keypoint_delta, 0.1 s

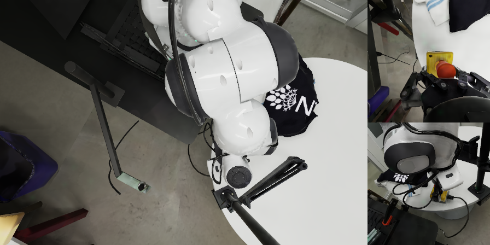R 186 1094 -24, 9 98 18, 87 2 -50, 77. Camera 1152, 0 100 9, 100 0 0

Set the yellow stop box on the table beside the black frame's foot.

R504517495536503476465500514
